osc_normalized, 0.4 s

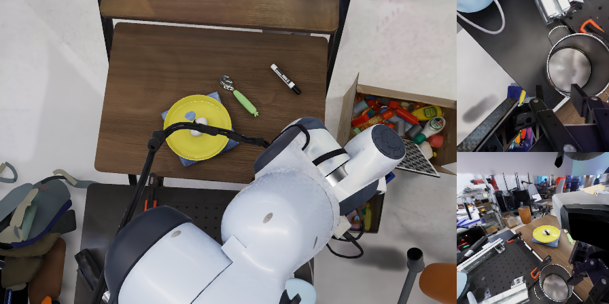R 303 -249 143, -26 22 -94, 65 76 0, 36. Camera 209 -75 1169, 20 3 -98, 8 -100 -1

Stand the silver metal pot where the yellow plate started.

[-0.003, -0.001, 0.002, 0.000, 0.000, 0.000, 0.17]
